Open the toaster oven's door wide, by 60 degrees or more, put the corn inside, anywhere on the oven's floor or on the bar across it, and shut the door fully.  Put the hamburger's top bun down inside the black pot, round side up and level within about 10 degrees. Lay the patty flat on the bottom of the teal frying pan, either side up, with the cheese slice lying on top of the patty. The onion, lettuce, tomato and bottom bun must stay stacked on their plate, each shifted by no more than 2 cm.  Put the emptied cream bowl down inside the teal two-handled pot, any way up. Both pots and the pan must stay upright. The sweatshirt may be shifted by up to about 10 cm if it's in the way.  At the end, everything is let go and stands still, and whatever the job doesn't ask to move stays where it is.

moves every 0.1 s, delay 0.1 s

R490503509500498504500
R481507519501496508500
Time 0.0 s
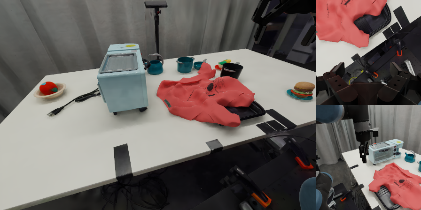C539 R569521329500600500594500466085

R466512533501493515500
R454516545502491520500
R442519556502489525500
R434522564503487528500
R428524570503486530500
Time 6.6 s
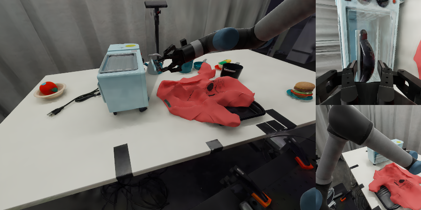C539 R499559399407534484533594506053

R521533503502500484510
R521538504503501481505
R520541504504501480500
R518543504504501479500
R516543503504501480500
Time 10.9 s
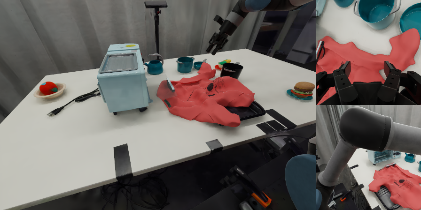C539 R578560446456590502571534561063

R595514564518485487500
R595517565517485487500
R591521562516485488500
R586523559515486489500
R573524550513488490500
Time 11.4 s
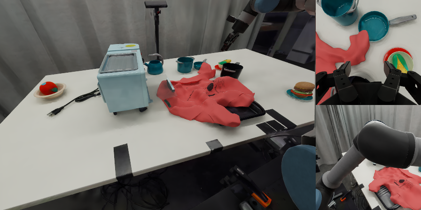C539 R606563465467593513563512576063

R561523542511490492500
R542518528508493494500
R527514517505496496500
R515510509502498498500
R507507504
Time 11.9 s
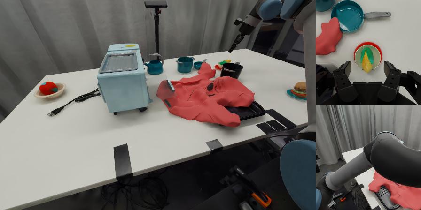C539 R620567475472594519557500582063

R503506502
R502505501
R501505500
R500504500
R500502499
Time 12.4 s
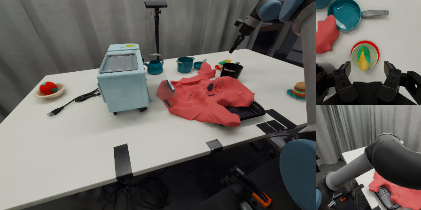C539 R621569476472594519557500582063

hold
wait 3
R496511500
R493522500
R489536500501500500493
R485547501501499500493
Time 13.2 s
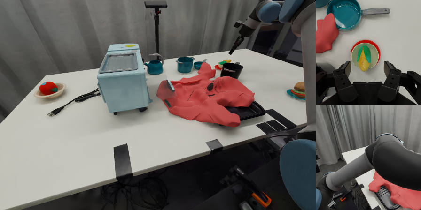C539 R621572476472594519557500582063

R484548502501499500489
R484547503500499500490
R486539503500499500493
R487533504500500500494
R491523503
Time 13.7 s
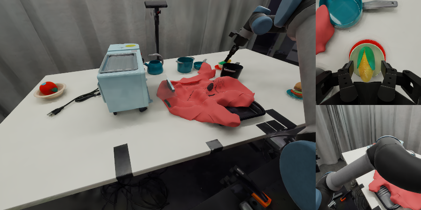C539 R617585476472594519557500582052

R493515502
R495509502500500500460
R496506501500500500460
R497504501500500500460
R497503501
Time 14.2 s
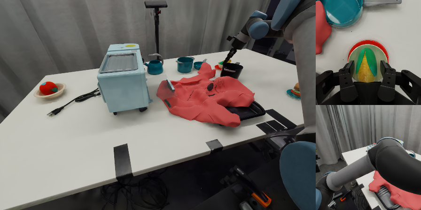C539 R616588476472594519557500582036

R497502501500500500464
R498501500500499500468
R498501500500499500468
R499501500500500500468
hold
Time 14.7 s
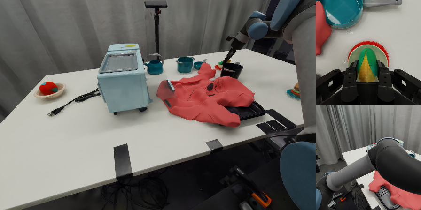C539 R615588477472594519557500582032

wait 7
R502487498
R504474497
R503456493500499501490
R502439490
R486429480502496504490
R470424471503494507490
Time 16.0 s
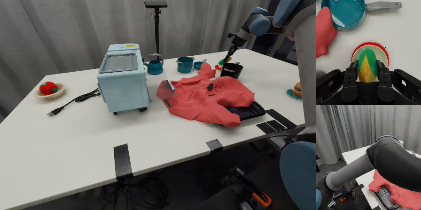C539 R615580475471594518556501583032

R449429460503491510490
R433436451504489513490
R420448444504487515490
R411459440505485517490
R406471437505484519490
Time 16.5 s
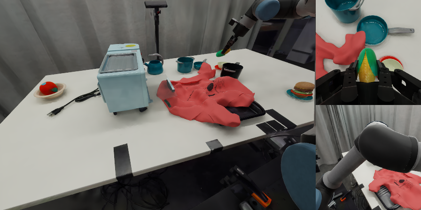C539 R597563461458589517547506588032

R404480436506483520490
R403488435506482520490
R402493435507481521490
R402497435507481521490
R402499434507481521490
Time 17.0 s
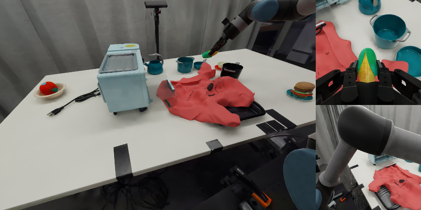C539 R568561442437577511528509596032

R402499434506481521490
R403500434506480521490
R403500434506480521490
R403500435506480521490
R403501435506481521490
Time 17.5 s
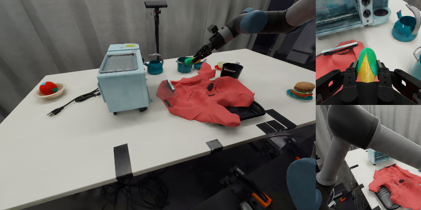C539 R538563422421561500506508599032

R403502436506482521490
R401505441506484520490
R399508445505486519490
R400513455504489517490
R401516463502492515490
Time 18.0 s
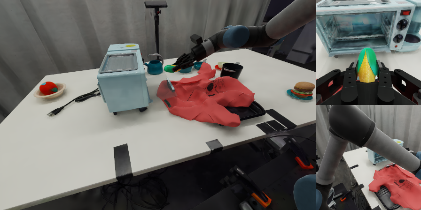C539 R508566404411544488487503599032

R415516473501495512490
R428515480500497509490
R451510487500498506490
R469505492500499504490
R483501496
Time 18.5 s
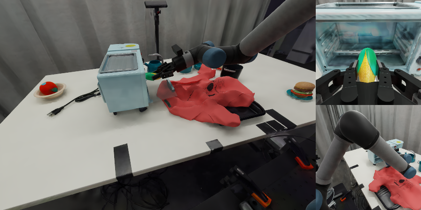C539 R487571396408535484483501599032

R492498499
R496497501
R498497501
R499497502
R500497502
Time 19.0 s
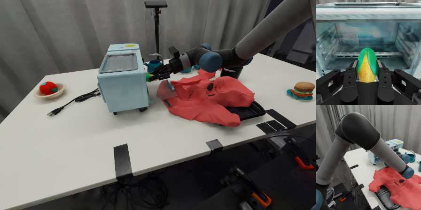C539 R484572396407534483483501598032

R501498501
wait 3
R488501498
R476502496
R458504493
R443506490
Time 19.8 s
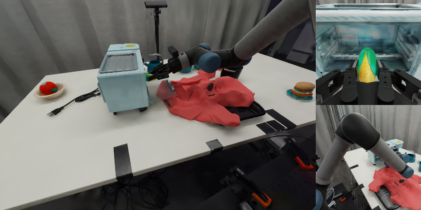C539 R481571396407534484483500598032

R436509489
R432511488
R441513489
R449515490
R465513492
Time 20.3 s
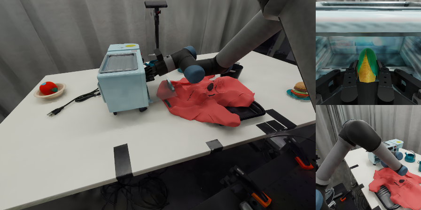C539 R463573393407534484483500598032

R478510495
R488507497500500499524
R494505498500500499524
R497504499500500499524
R498503499500500500524
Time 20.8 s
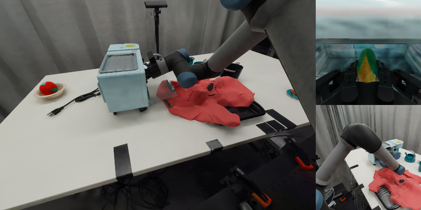C539 R458575392407534484483500598038

R499503499500500500518
R499502499
hold
hold
hold
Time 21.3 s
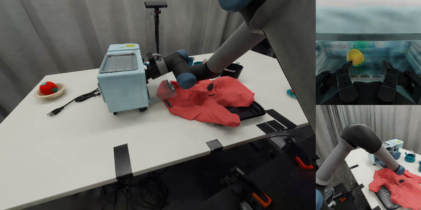C539 R457576391407534484483500598056

hold
hold
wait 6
R514498502
R527496503
R549494505500500500490
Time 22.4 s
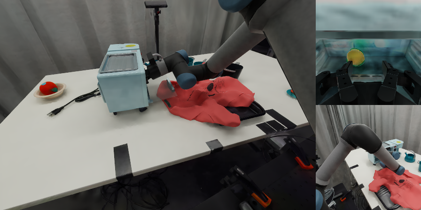C539 R459576391407534484483500598056

R566491506500500499490
R582491501501500497477
R593492496501500495477
R602494486502500492470
R607496478502500489471
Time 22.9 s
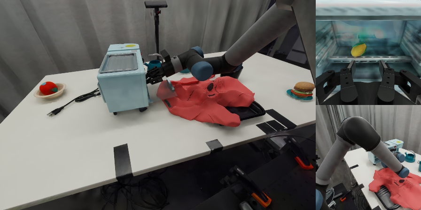C539 R481575392409537484483500598034

R610500472503500487468
R611503467503500485470
R604516465503500484481
R598527463503500484484
R572538470502500487500
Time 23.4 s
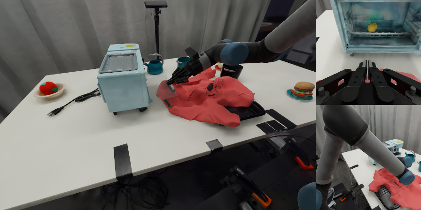C539 R513577384415550485483500599003

R548546477502500491500
R518541485501500494500
R496533490501500497500
R482523492
R473515493
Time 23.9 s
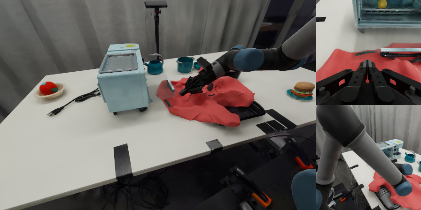C539 R522588378419557486483500599001

R477509495
R483505496
R490503498
R495502499
R497501499
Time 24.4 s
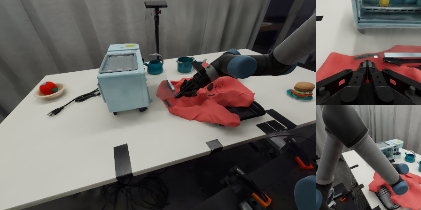C539 R517590377419557486483500599001

hold
hold
hold
hold
hold
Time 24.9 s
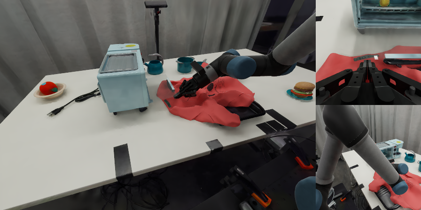C539 R516590377419557486483500599001

hold
R501489500
R501477500
R499463500
R497451500
R490443500
R484437499
R472437497
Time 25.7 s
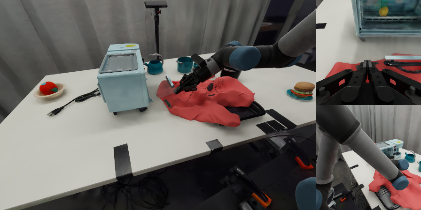C539 R515579376419557486483500599001

R463438495
R452445493
R444451492
R441461491
R440468491
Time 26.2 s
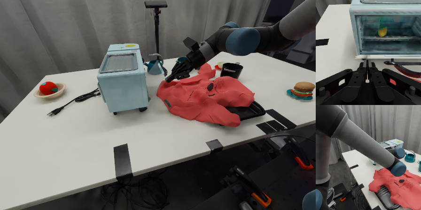C539 R502563374419557486483501599001

R446477492
R452483493
R461488495
R469492496
R479495498
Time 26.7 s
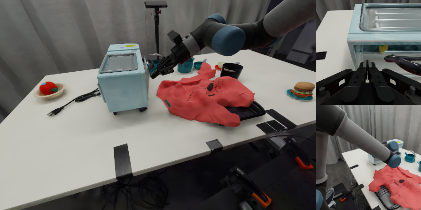C539 R488558371419557486483500599001

R487496499
R493497500
R497498501
R498498501
R498498501
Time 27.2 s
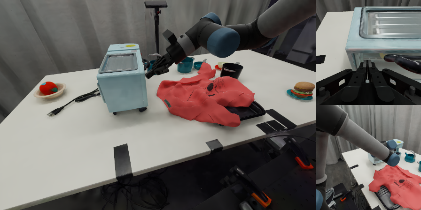C539 R485557371419557486483500599001

R498498501
R498498501
R498498501
R499498501
R499498501
R499498501
R499498501
R499498501
R511497504
R524496506
R545495516499504498499
R562495524498507496499
R573496540496516492499
R580498552494523488499
R582500564493530484499
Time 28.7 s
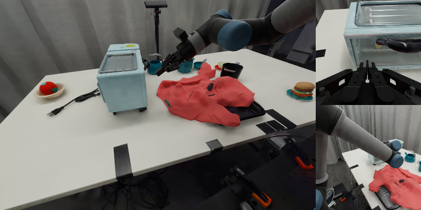C539 R500557378421560491491503600001

R583501573491535482499
R584501579491538480499
R584501582491540479499
R584501583490540479499
R584502584490541479499
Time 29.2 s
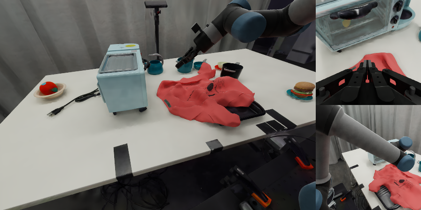C539 R524558400435575511529511595001

R584502584490541479499
R585502584490541479499
R585503583490541479499
R585503583490541479499
R585505582490541479514
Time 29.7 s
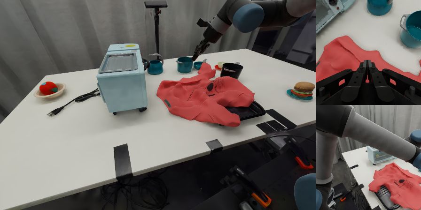C539 R548560425461589524567510573001

R585506582490541478500
R585508581490541478508
R585510580490541478508
R584512579490541479504
R584514578490540479500
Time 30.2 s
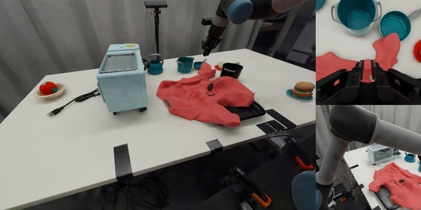C539 R573562450493597524592498538010

R580516574491538480516
R576516570491536481516
R565515559492531483514
R555513549493526486513
R539509532495518490505
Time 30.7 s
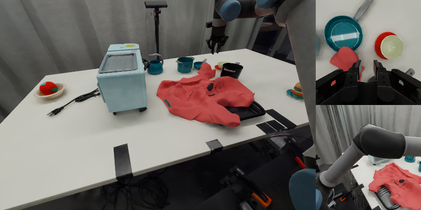C539 R594567471519597512598481503025

R526506519497512494505
R516503510499506496500
R510501504499503498500
R507500502
R505499501
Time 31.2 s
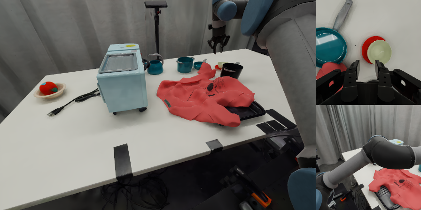C539 R599569476525597508597476495030

R504499500
R503499500
hold
hold
hold
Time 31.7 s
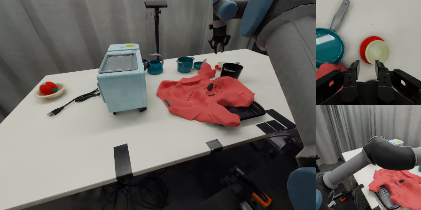C539 R601569476525596507597475494030

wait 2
R501513501500500498500
R503526502500499497500
R506542504500498495500
R507554504500498493500
R508556504500498494494
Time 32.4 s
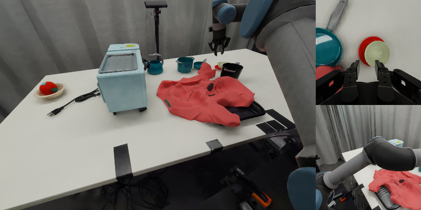C539 R602575477528596508596472495030

R508555504500498494494
R508547503500498496492
R507539503
R504527502
R503518501
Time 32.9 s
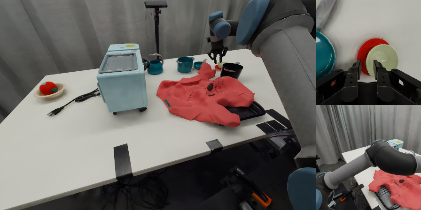C539 R605589478532594508595468497023

R502511500500500500478
R501506500500500500478
R500504500500500500478
R500503500
R500503500500500500491
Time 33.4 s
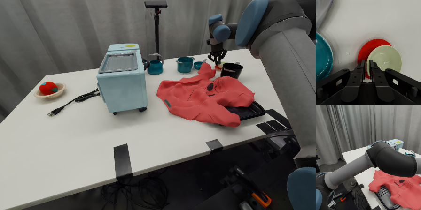C539 R605591478532594509595468497005

R500503500500500500495
R500503499499500500495
R500503499499500500495
R500502499
R500502499
